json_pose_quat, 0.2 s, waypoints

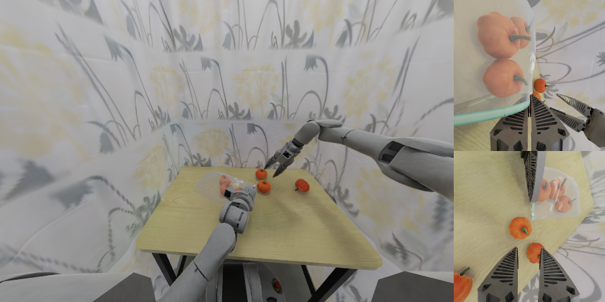R 513 -242 116, 26 33 -91, 59 69 42, 58. L 413 -116 69, 82 -36 -45, 36 -27 89, 4. Base. Camera -126 24 593, 89 0 -46, 0 -100 -1
{"right": {"position": [0.513, -0.242, 0.116], "rotation": [0.066, 0.337, 0.916, 0.207], "gripper": 0.058}, "left": {"position": [0.413, -0.116, 0.069], "rotation": [0.425, 0.735, 0.427, 0.311], "gripper": 0.004}, "base": [0.000, 0.000, 0.000]}

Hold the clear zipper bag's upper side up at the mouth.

{"right": {"position": [0.509, -0.243, 0.102], "rotation": [0.062, 0.318, 0.924, 0.201], "gripper": 0.059}, "left": {"position": [0.413, -0.115, 0.075], "rotation": [0.423, 0.734, 0.429, 0.314], "gripper": 0.000}}
